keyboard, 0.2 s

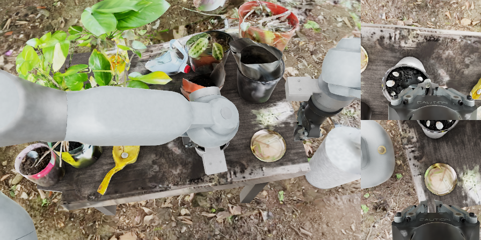R 282 695 305, 0 100 0, 11 0 99, 14. L 26 742 313, -6 96 27, -98 0 -21, 11. Camera 882, -3 89 46, 100 3 0

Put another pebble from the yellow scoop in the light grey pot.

L> d17 f5 s1 q1 x11
